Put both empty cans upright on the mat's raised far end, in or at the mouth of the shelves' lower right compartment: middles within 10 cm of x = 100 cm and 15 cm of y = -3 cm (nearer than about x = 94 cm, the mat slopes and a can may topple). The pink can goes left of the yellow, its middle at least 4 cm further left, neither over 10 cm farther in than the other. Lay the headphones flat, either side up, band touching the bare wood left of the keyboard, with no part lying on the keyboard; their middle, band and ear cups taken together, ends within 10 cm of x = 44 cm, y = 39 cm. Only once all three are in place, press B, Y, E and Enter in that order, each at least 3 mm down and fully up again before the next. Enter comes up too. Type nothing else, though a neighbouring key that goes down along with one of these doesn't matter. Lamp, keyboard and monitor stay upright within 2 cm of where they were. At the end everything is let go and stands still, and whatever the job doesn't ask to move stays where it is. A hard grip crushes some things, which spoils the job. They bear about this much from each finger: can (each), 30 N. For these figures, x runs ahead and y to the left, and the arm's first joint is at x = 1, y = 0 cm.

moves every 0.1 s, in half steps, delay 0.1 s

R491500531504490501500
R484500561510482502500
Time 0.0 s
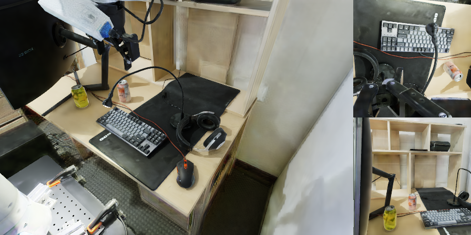C541 R457556370485595527416473547089e380488270

R472502611517468503500
R467502650523456506500
R461506672525448506500
R464510681527446505500
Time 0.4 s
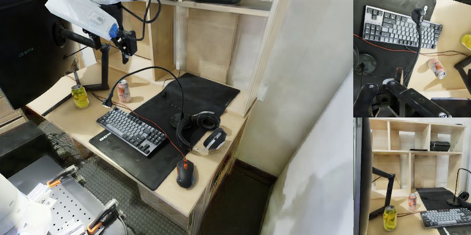C541 R450557387477591533410467528089e386486275

R460522679528444503500
R454530676530442505500
R445542666533442502500
R438552659533444499500
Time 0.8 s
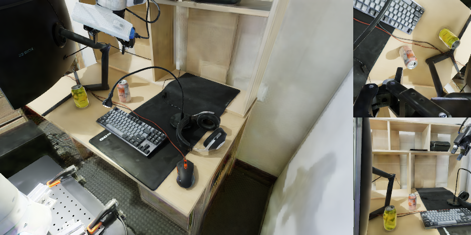C541 R441560408465586537407463500089e394483287

R428566646534444498500
R419576635535446496500
R412588619534448495500
R407598605535452493500
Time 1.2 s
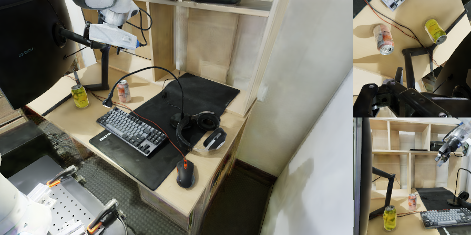C541 R428571428454579540412465468089e399483304

R401606588534456492500
R396612577535458490500
R393620560534460489500
R392624547534464489500
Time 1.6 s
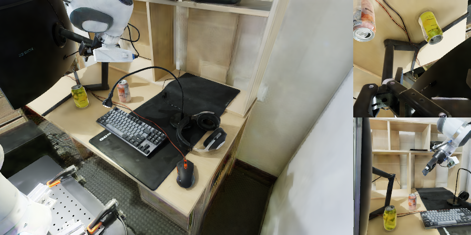C541 R411587440446574540422474443089e399486318

R398622539531466489500
R402616534530468490500
R413604532527472490500
R423594530524476490500
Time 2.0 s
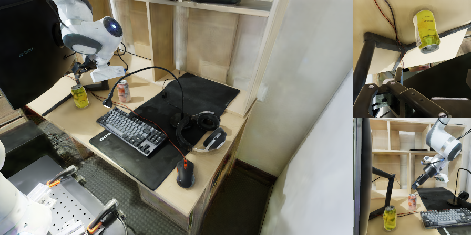C541 R392607445440569540435487426089e397490331

R439578529521480490500
R447564529520484492500
R461548532518488493500
R470536529516490493500
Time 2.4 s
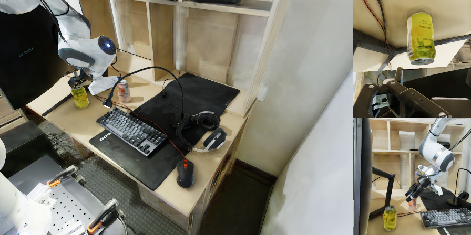C541 R382619447437567540442494419089e395494338

R484522527511494494500
R494510523507496496500
R501502521507500496500
R501498518506500497500
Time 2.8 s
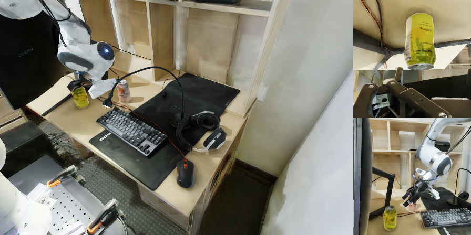C541 R380622448437566540444497417089e395496341

R503498517506500497500
R501500516
R501500513
R500502508
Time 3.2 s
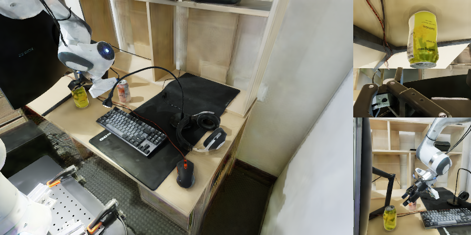C541 R380621449437566541444499417089e395496342

R499502504
hold
hold
hold
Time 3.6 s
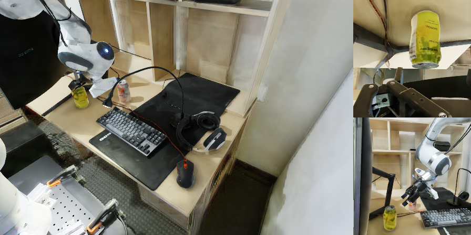C541 R380622450438566542444500417089e395497343

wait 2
R489514514500492500500
R476528529500482500500
R456550541499480499500
R442566546497478500500
R436572540496484501500
